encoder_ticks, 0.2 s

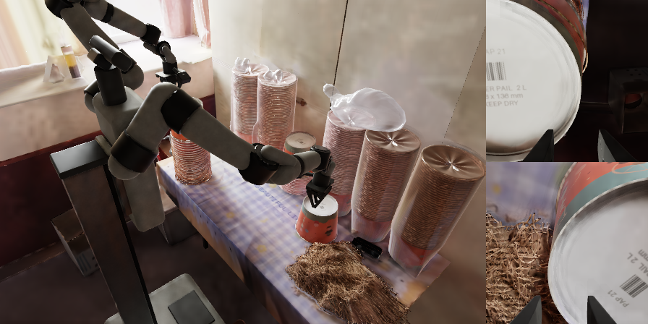R joints -45 40 -48 -67 -29 -5 -78, 502 -296 176, -11 -4 -99, 95 29 -12, 24. L joints -25 146 -13 -145 45 4 -58, 298 324 429, -4 -5 -100, -100 -9 4, 23. Camera -225 -815 991, 49 64 -59, 79 -61 0
1531,2499,1505,1285,1723,1993,1166,24,1763,3710,1897,395,2564,2094,1390,23

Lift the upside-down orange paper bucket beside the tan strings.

1540,2495,1508,1296,1714,1989,1178,24,1720,3715,1841,409,2546,2039,1417,24
